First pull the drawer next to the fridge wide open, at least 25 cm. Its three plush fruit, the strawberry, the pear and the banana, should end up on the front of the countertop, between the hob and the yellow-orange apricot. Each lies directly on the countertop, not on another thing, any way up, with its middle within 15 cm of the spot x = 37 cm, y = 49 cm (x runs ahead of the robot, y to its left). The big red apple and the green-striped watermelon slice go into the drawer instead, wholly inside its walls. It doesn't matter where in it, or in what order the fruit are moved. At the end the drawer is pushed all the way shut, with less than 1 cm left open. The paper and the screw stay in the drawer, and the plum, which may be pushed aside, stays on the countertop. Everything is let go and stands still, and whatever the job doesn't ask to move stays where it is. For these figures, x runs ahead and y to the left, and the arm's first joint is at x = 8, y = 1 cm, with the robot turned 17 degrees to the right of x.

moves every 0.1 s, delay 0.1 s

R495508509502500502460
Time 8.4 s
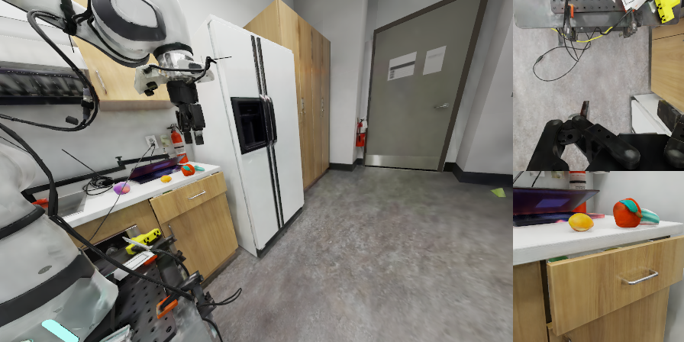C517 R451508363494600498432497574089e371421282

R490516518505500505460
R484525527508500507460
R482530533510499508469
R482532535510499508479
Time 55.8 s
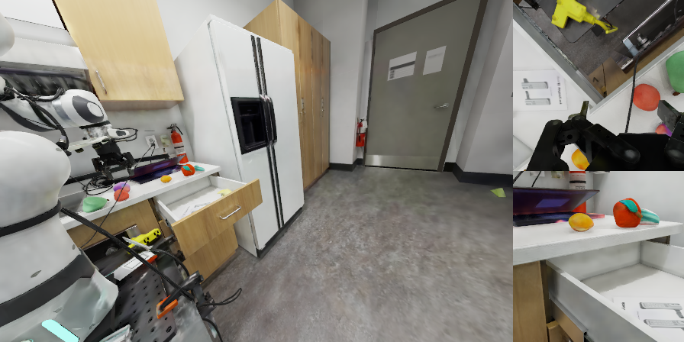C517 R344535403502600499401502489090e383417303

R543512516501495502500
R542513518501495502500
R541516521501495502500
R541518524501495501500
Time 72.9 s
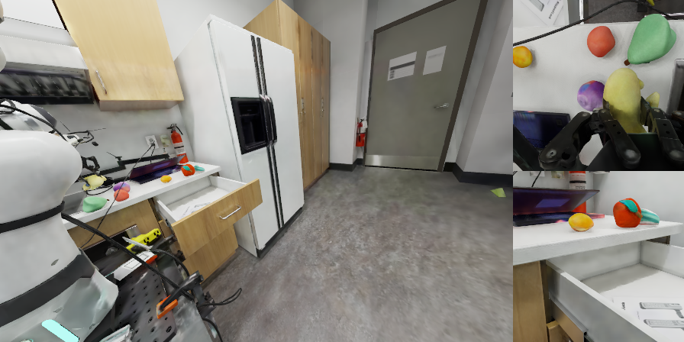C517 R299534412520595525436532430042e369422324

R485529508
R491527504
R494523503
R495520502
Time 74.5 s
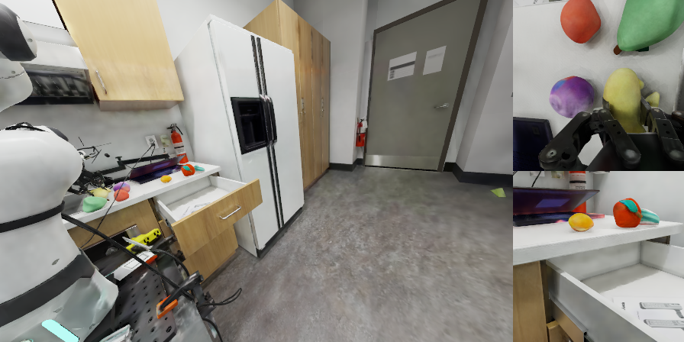C517 R295551414523594524436533430046e362429335

R500502499501500500526
R501502498501500500516
R502501498500500500507
R502500498
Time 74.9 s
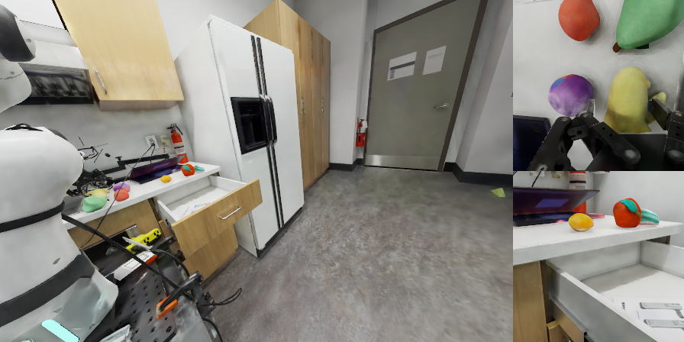C517 R294551414523594525436534431076e362429335

R502499499
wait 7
R501484499
R501469499
R508450497500500500514
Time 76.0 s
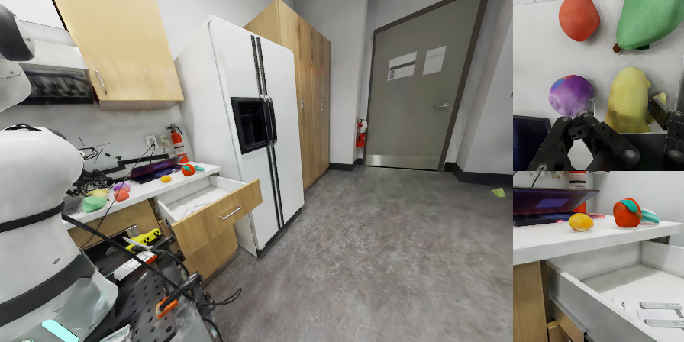C517 R295550414523594526436534431076e362428334

R517436494498500500514
R530442490497500499511
R541454486496500500500
R535474485496500499500
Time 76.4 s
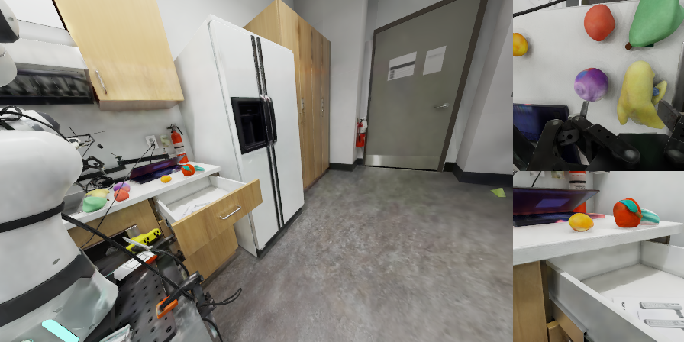C517 R299532415521594527436534431090e368423326

R539487484495501499500
R541493483495501500500
R546494483495500500500
R549492484496500501500
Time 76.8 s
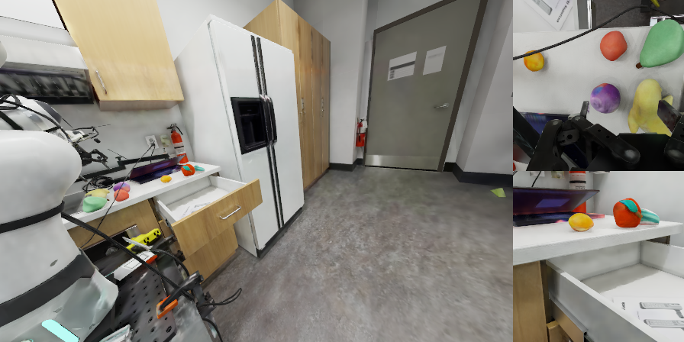C517 R310529412521595524435532431090e374420317

R550490485497500502500
R549490485497500503500
R548490487497500503500
R548491489497499504500
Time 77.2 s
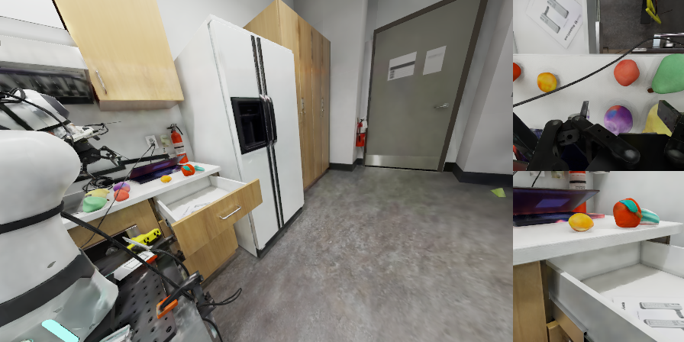C517 R325527409521595521434530431090e381417309

R547492493497499504500
R547493495497499504500
R547494499498500504500
R546495502498500504500
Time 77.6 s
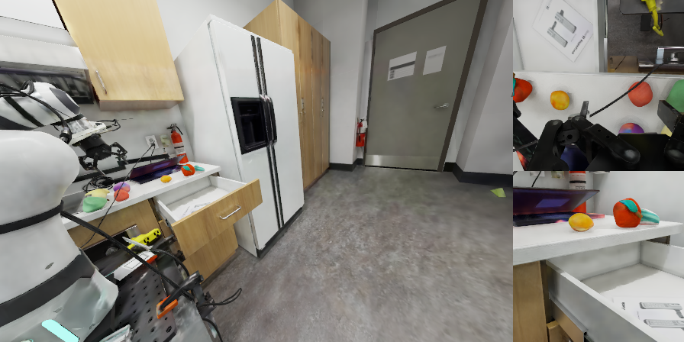C517 R338525408519596519433527431090e385416302

R545497507498500504500
R543498510497499504500
R542499514497499503500
R540500517497499503500
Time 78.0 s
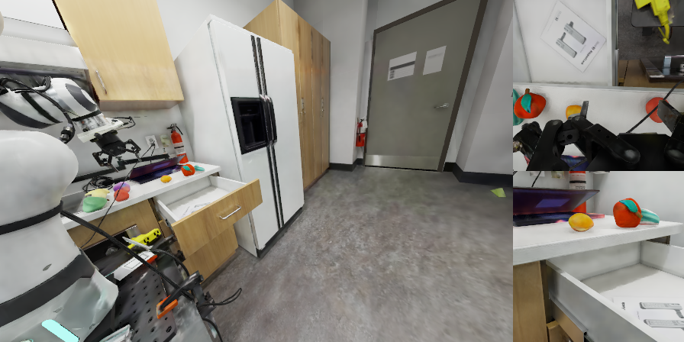C517 R353524410517597517432524431090e389416298

R538501521497499503500
R537502525497500504500
R535504529497500504500
R534505534497500503500
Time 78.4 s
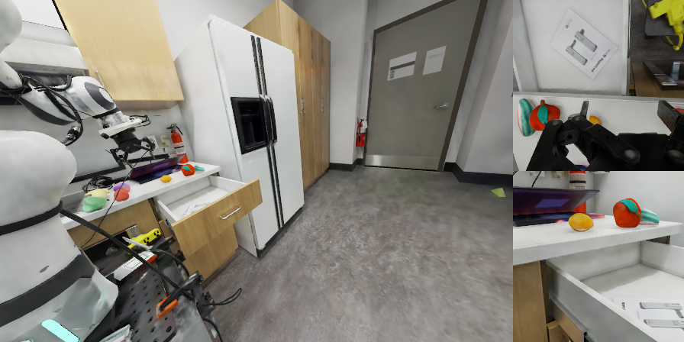C517 R366524414515598515431521431090e390416298

R532506538497499503500
R531507540497499503500
R532508542497500503500
R532508543496500503500
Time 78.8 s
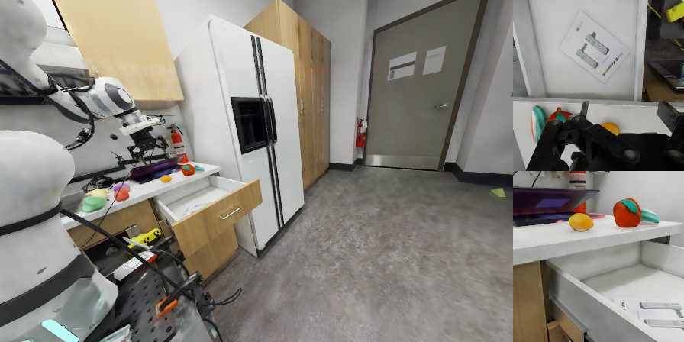C517 R378525421512598514430519431090e391416304

R533508543496500502500
R533508544496499502500
R533509544496499502500
R533509544496499503500
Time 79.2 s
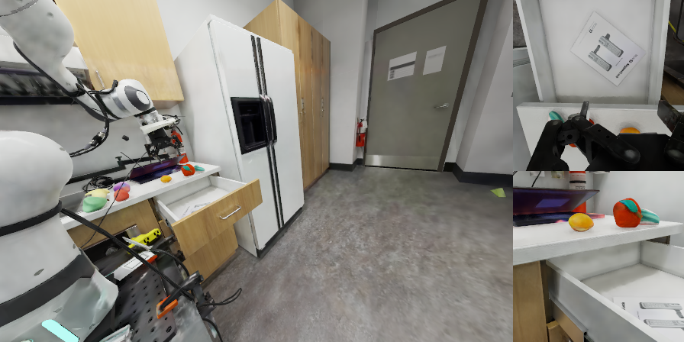C517 R390527432510599512429516431090e390418314

R531509545496500503500
R530509546496500503500
R525510549495500503500
R522510551494500503500
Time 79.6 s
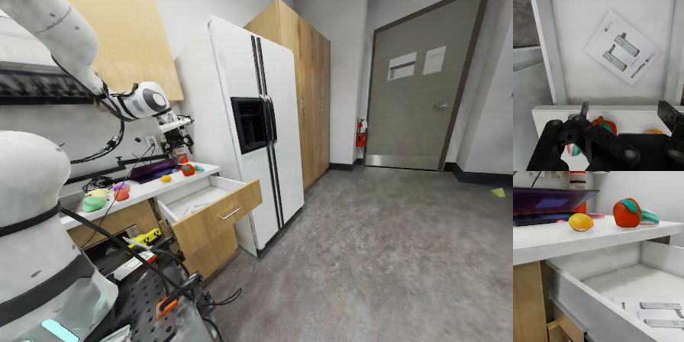C517 R399528441508599511428514432090e390420323

R515511553494499503500
R509511556493499503500
R500511557493499503500
R493511558493500504500
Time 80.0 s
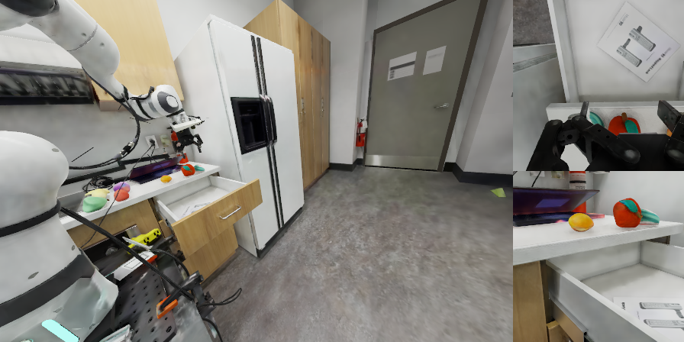C517 R405529453507599509427511432090e390424335

R485511558494500504500
R480511557494499504500
R474511554494499504500
R471511551494499504500
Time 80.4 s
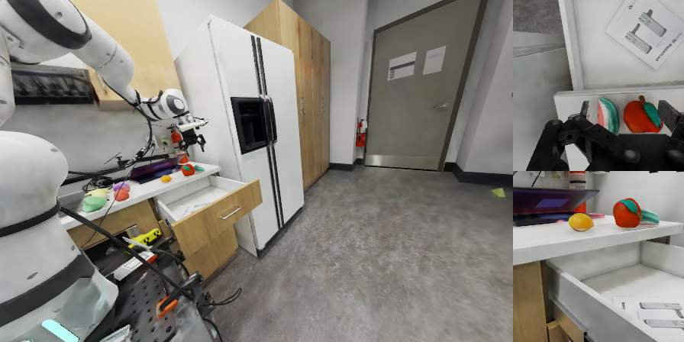C517 R402530469505600506427508432090e389433349

R476510539495500504500
R478510535495501504500
R479509531495501504500
R479508529495502504500
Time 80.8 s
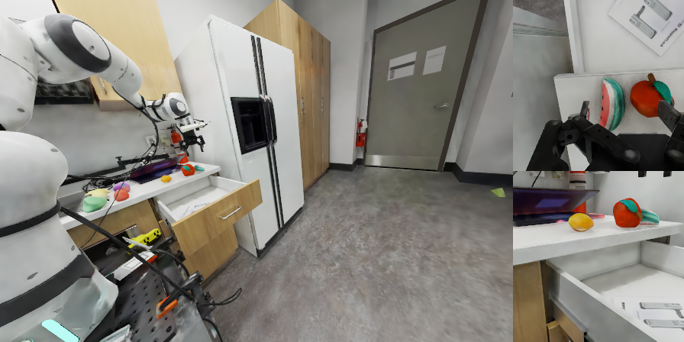C517 R398532478504600505427506431090e388440358

R481508524496502504500
R483508521496501504500
R485508517496501504500
R486508515496501503500
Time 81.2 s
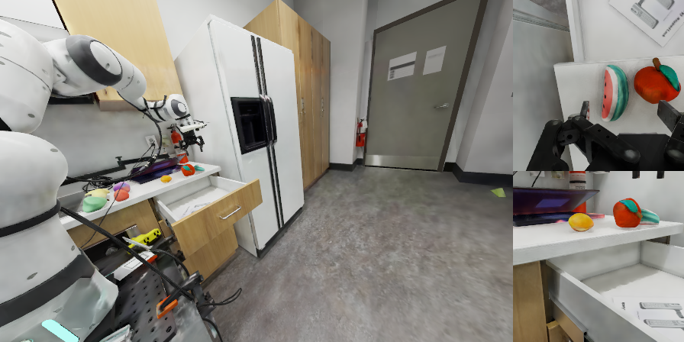C517 R394532484503600504427505432090e387446363

R486508514496501503500
R486508512496501503500
R486508512496502504500
R487508511496502504500
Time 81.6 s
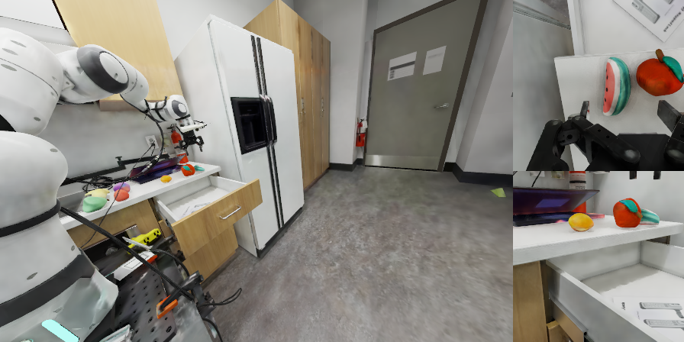C517 R392532487503600503427504432090e387450366

R488508509497501504500
R490508506497501503500
R491508503497501503500
R492507501496501503500
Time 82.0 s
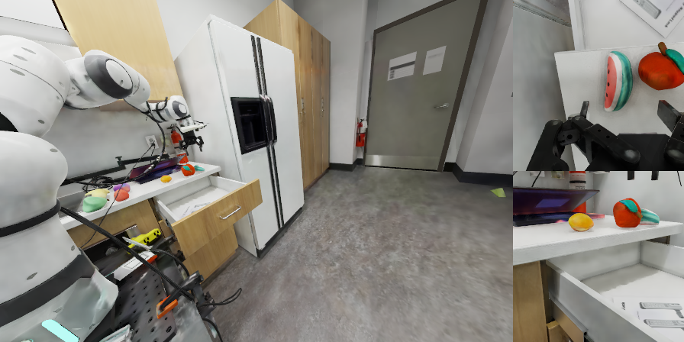C517 R391532490502600503427504432090e387453368

R492507500496501503500
R492507500497501503500
R494506502498501503500
R496503503
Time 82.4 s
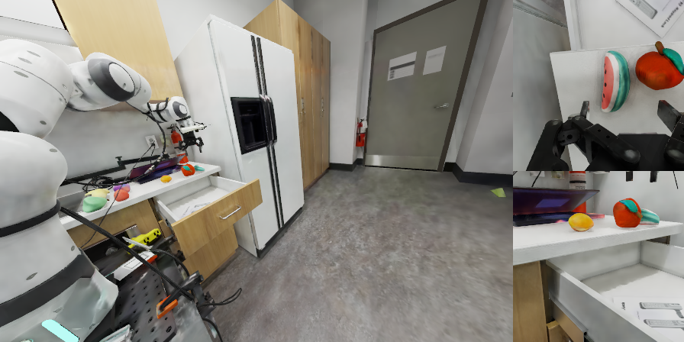C517 R390534489501600500427501432090e387455369

R498499503
R499497502
R499497501
R499498499
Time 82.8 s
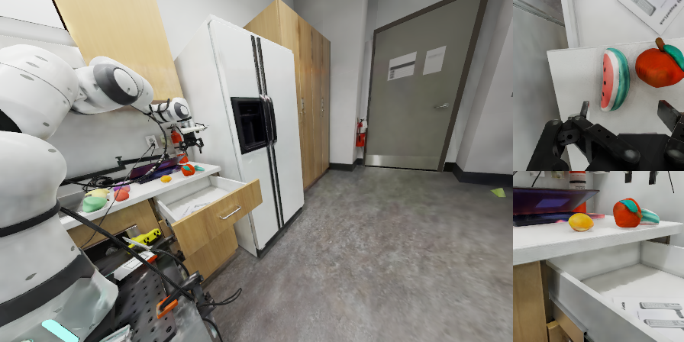C517 R389534490499600500426499432090e387457371

hold
hold
hold
hold
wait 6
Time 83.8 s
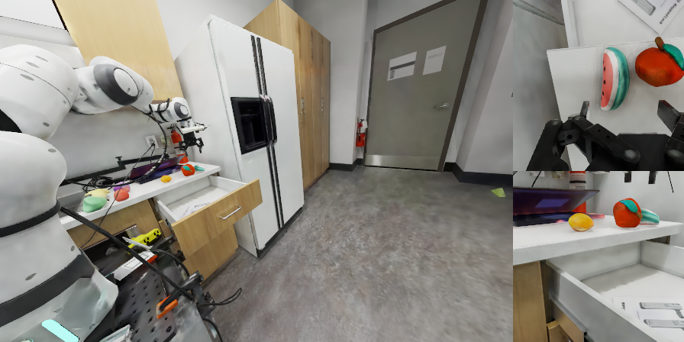C517 R389534490499600500426499433090e387457371

hold
R500498500
R500498500
R499509501499503498491
R497522503497506497491
R495534505495508495494
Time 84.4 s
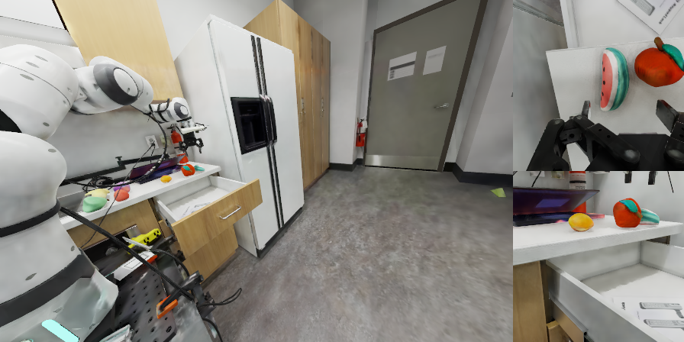C517 R388535490499600499425499434080e387458371

R495544507494510494500
R498548510494509493500
R501548511495507493500
R504543510497504493500
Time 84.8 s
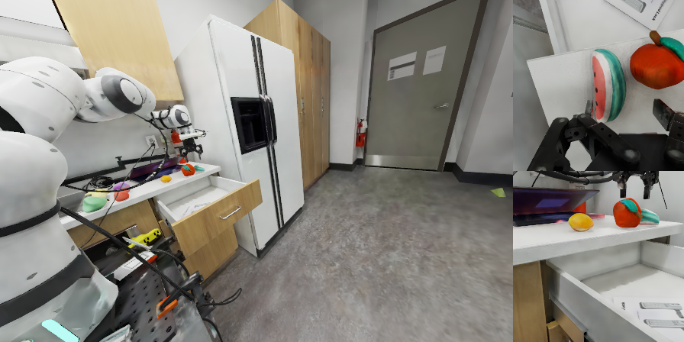C517 R385547489501600492419496442081e386464374

R506538509499502494500
R507529507500501495500
R507521508501500495500
R507513510502500495500
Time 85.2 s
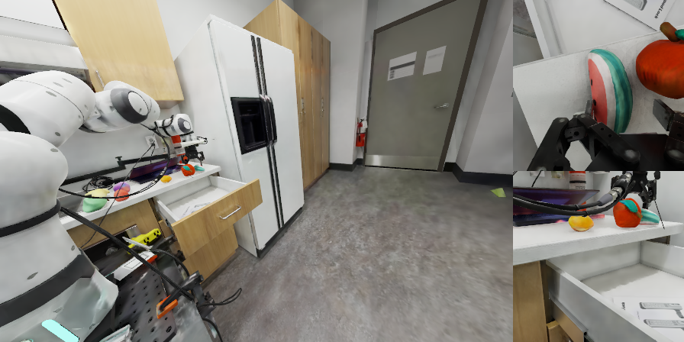C517 R385557488502599489417495444081e385470377

R507508511503499496500
R507506511503499496500
R507506510503499496500
R507506509502499496460
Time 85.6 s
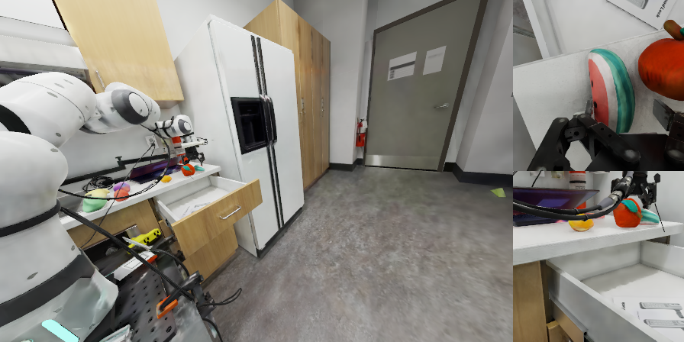C517 R385558489502599489417496444081e385471377

R507506509502499496460
R505506508502499496460
R503505507502500497460
R501503505501500498460
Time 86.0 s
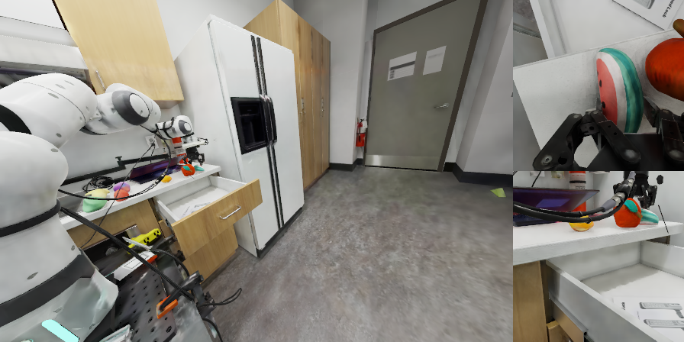C517 R387559490505599491418499443052e385472378

R500500503500500499460
R500499502500500500463
R501500500499500500463
R501500498499500501463
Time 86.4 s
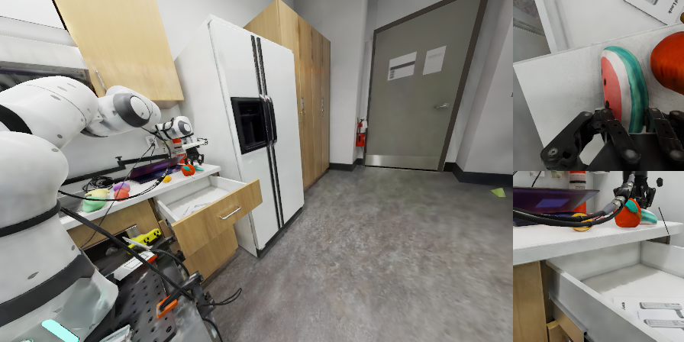C517 R387559492506600492418501443037e384473378

R501499497
R500499496
R500499496
R500499496
R500489498
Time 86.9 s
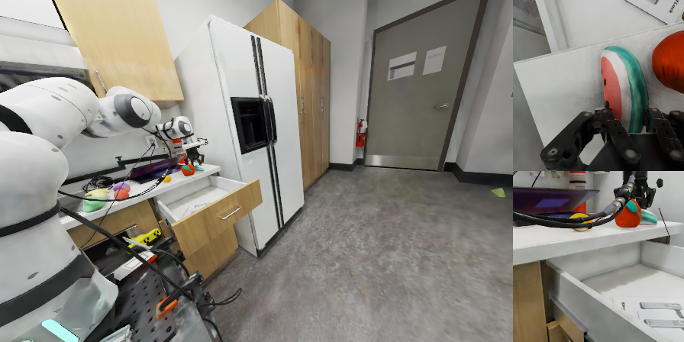C517 R387559492506599492418501443037e384474378

R499480500
R498467503
R497457505
R497457506
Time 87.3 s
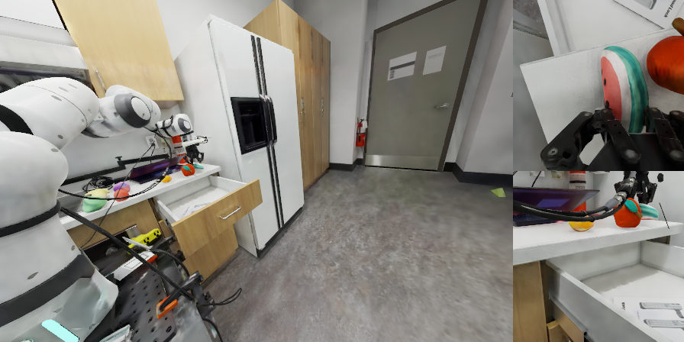C517 R387554491506599491417500444037e385474378

R497461506
R497477506
R498491506
R498501505
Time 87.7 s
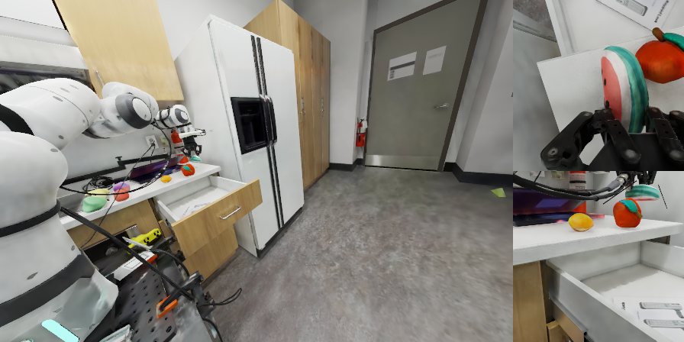C517 R387542492506599491417500444037e385475379

R498504505
R498503504
R497500503
R498499502
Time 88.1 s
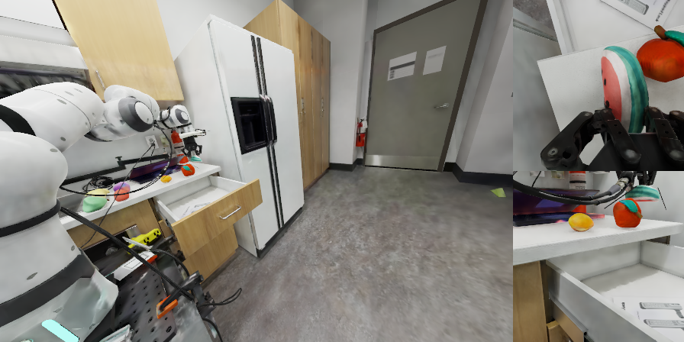C517 R387543493506599491418500443037e386478379

R499498501
hold
hold
hold
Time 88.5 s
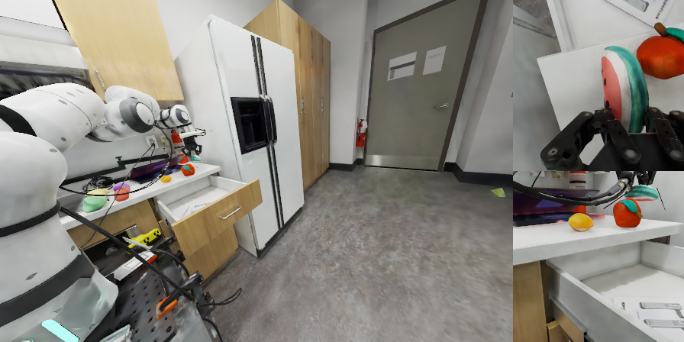C517 R387542493505600492418499443037e386478379

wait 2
R506504493
R508506490
R516509481
R523510472
